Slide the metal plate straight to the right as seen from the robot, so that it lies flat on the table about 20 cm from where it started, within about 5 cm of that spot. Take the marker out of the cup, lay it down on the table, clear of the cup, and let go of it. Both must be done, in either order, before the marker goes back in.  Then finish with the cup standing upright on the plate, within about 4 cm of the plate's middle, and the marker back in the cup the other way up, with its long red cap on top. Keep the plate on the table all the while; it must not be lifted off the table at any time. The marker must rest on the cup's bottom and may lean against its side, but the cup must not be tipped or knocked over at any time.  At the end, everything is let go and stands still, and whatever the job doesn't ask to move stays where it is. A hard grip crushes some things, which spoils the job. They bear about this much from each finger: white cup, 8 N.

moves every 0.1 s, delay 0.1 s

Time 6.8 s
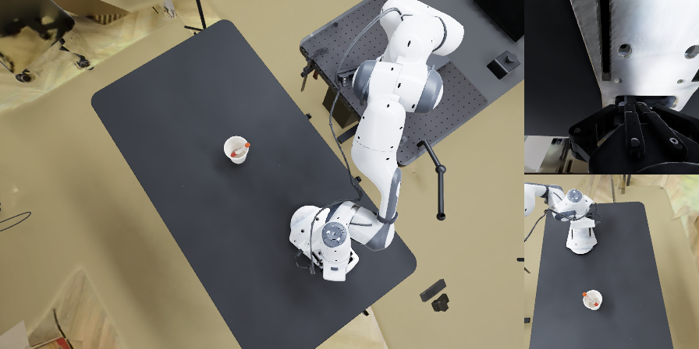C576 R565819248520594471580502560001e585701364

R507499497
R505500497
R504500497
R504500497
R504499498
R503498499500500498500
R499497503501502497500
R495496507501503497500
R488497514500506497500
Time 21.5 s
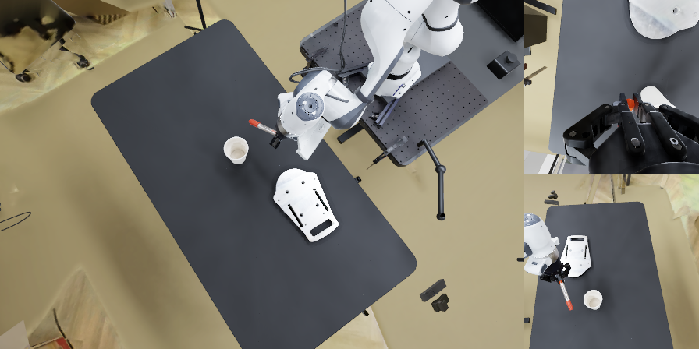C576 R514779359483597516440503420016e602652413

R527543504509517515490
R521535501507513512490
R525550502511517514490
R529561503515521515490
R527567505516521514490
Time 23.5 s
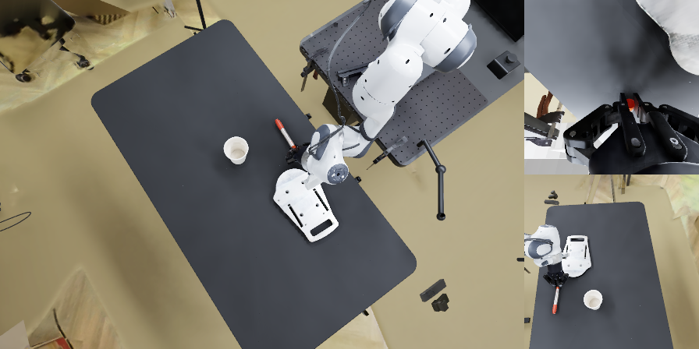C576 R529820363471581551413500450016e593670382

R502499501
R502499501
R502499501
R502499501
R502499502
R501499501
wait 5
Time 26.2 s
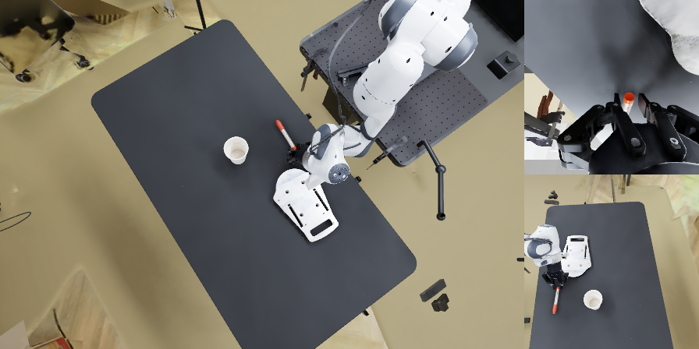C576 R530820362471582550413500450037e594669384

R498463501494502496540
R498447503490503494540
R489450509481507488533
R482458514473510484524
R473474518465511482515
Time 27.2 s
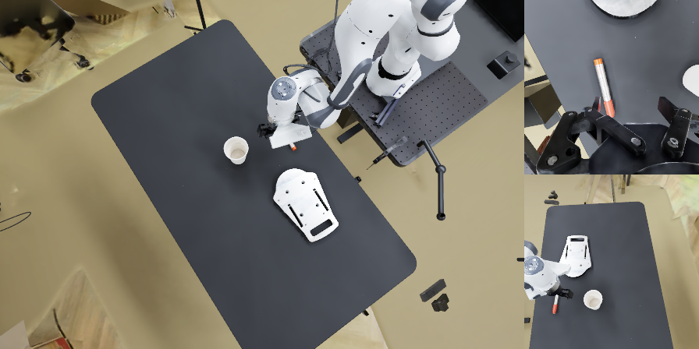C576 R513802371501600496404500471088e589657410

R472503498468508492500
R463503499462510491500
R456504503459510491500
R452505503457510492500
R449505500455511494500
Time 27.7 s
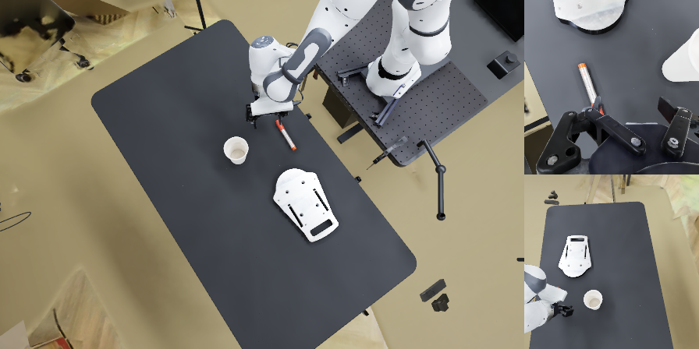C576 R503801377506589455401500486088e580660420

R448505497455511496500
R446505496454511498500
R445509489455511500500
R444513483455512501500
R455522467467508501500
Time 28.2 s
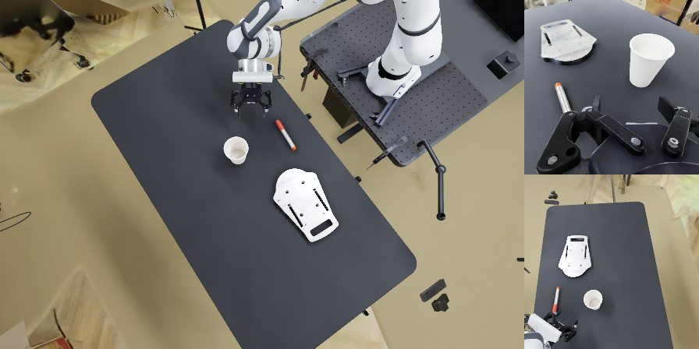C576 R486801381497549413400500503088e562673433

R466529453478505501500
R476527450487502501500
R483519452492501501500
R486511467495500501500
R487506481497501501500
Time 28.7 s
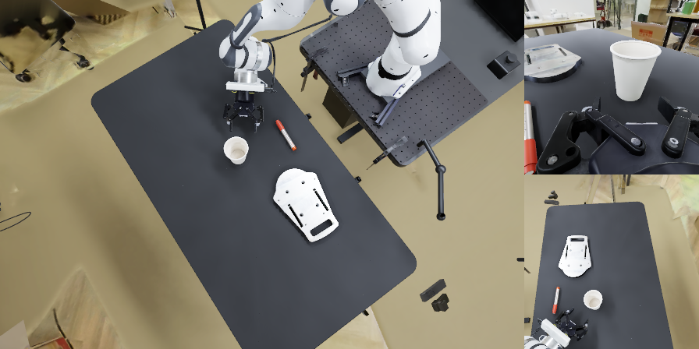C576 R480809370494534406400501506088e552687437

R488504489497502501500
R490503492497502501500
R491504492497502501500
R492504492497502500500
R494504493
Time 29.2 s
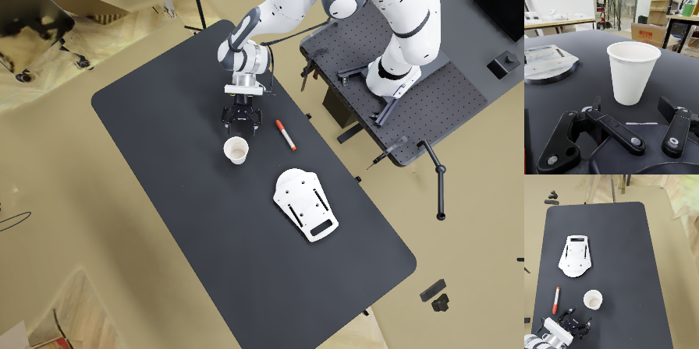C576 R478809368493533406400500507088e550689436

R496503494
R498502496
R499500498
R500498499
R501497500
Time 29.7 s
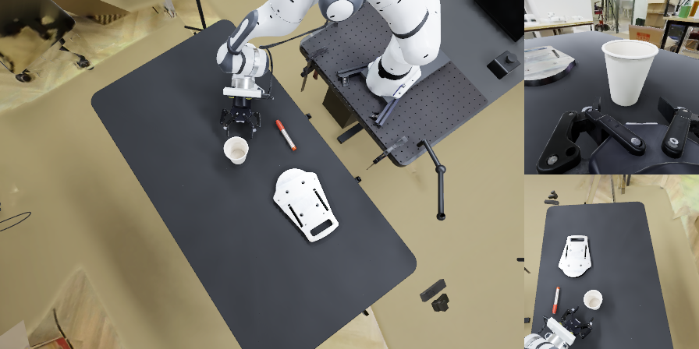C576 R477811366493532405400500508088e549691436

R502497500
R502497500
R502498501
R502498501
R502498501
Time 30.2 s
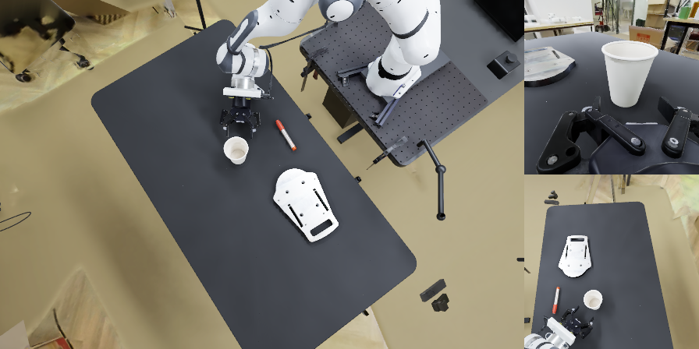C576 R477810366493531405400500508088e549691435

R498500495
R494501488
R490502480
R487504474
R488507472
R490510473
R492510474
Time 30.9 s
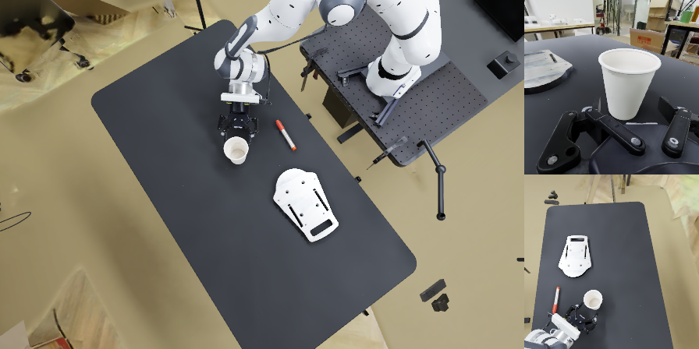C576 R475809359494530405400499506088e548692432

R492510475
R492509477502502498500
R492508479502502498500
R493508486502502498493
R494507493502502498493
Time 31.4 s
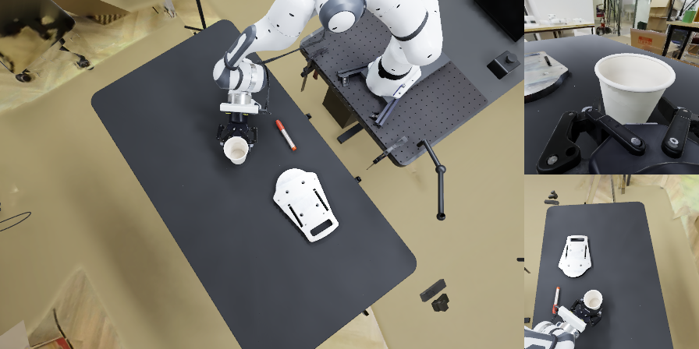C576 R474810350494530405400499506088e548694429

R494507498502502498495
R494507500
R494507500
R494506500
R495505499
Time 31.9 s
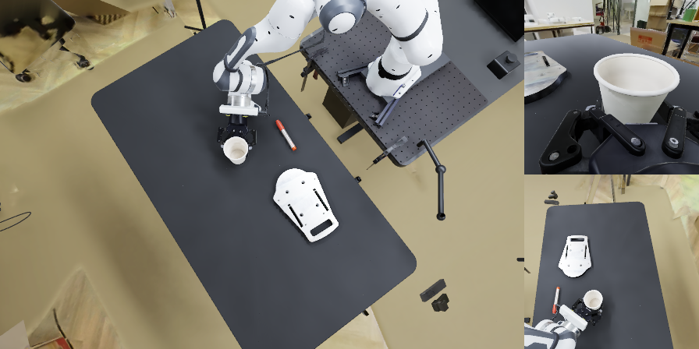C576 R474811349493531405400499507081e547694428

R497503499
R498502499
hold
R505497501
R511493501
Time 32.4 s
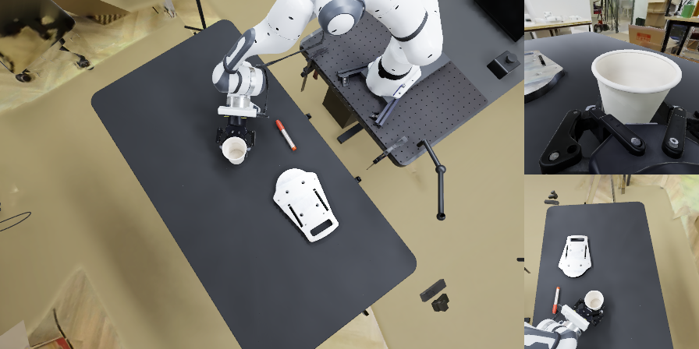C576 R473812348493532405400501508081e547695428

R515489502
R518484502
R516478504
R513472505
R509466505
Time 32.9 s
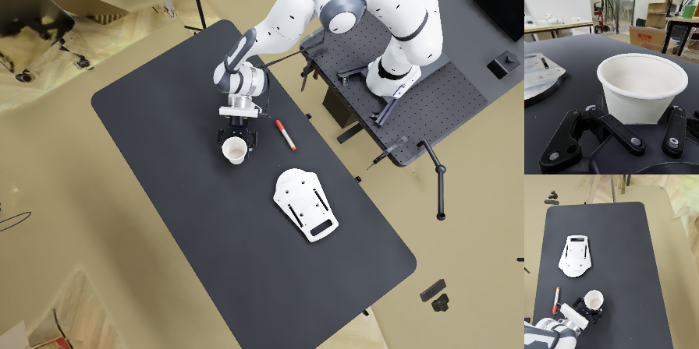C576 R474810348493531405400501508081e548694428

R507461505
R506462505
R507464505
R510473506
R512482505
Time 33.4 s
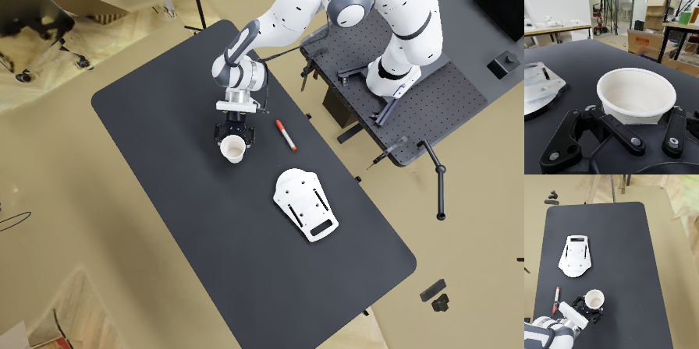C576 R472799348492531405400500509081e551687428

R513489505
R513493505
R512494505
R512494505
R510493505
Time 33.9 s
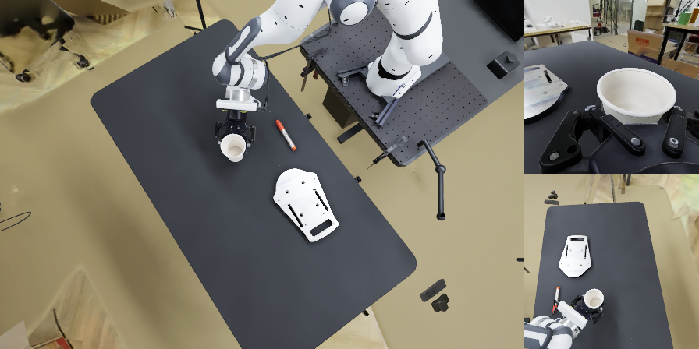C576 R473798348492532405400501509081e553685428

R507493503
R505495502
R503497501
hold
hold
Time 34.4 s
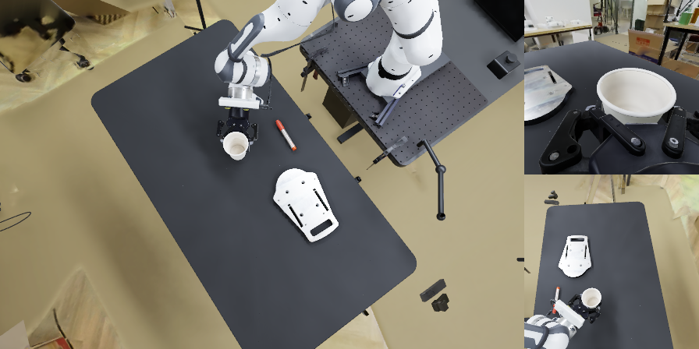C576 R476796349492532406400501508081e554683428

R499502500
R499502500
R499503500
R506503494500498501500
R513503489500497501500
R527503480500495501500
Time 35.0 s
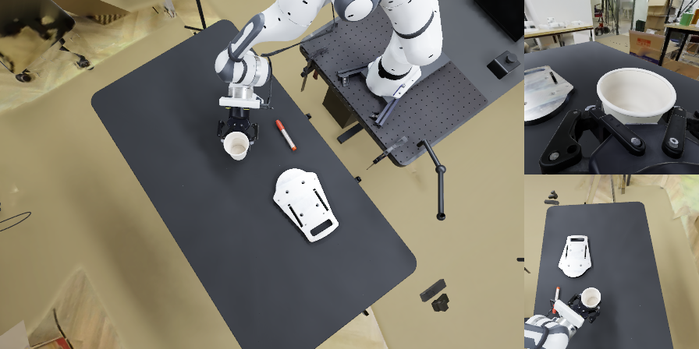C576 R476796349493532405400501508081e555682428

R537502471500494500500
R551501462501492500500
R559498456501491501500
R565496453501491501500
R566495453502491501500
